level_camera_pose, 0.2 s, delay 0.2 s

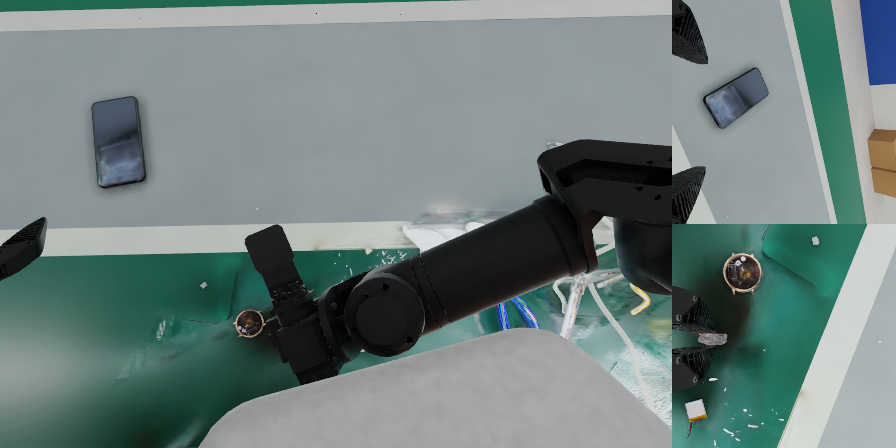R -53 805 101, -9 97 20, 91 0 41, 11. L -410 643 229, 31 57 76, 93 -1 -37, 92. Camera 851, 0 95 30, 100 0 0
R487701275491597520591500541011 L397661307531557576593499463092

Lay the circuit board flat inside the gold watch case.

R468702273492597521594500535000
